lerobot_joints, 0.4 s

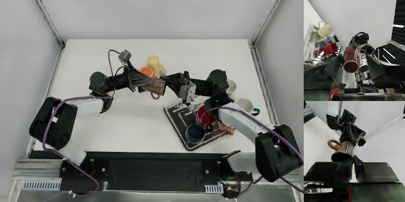R joints 25 74 40 43 -59 -46, 278 -27 287, 9 99 9, 58 -12 81, 7. L joints -23 92 41 73 54 -89, 277 15 273, 20 -96 18, -36 10 93, 91. Camera -182 -6 940, 49 3 -87, 2 -100 -2
{"right_j1.pos": 25.1, "right_j2.pos": 74.1, "right_j3.pos": 40.2, "right_j4.pos": 43.2, "right_j5.pos": -59.4, "right_j6.pos": -45.8, "right_grip.pos": 8, "left_j1.pos": -22.9, "left_j2.pos": 91.6, "left_j3.pos": 40.9, "left_j4.pos": 73.0, "left_j5.pos": 53.5, "left_j6.pos": -89.0, "left_grip.pos": 100}

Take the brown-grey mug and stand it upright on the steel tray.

{"right_j1.pos": 24.9, "right_j2.pos": 73.9, "right_j3.pos": 40.2, "right_j4.pos": 44.9, "right_j5.pos": -59.1, "right_j6.pos": -45.8, "right_grip.pos": 0, "left_j1.pos": -22.7, "left_j2.pos": 91.7, "left_j3.pos": 40.1, "left_j4.pos": 73.0, "left_j5.pos": 54.8, "left_j6.pos": -88.8, "left_grip.pos": 100}
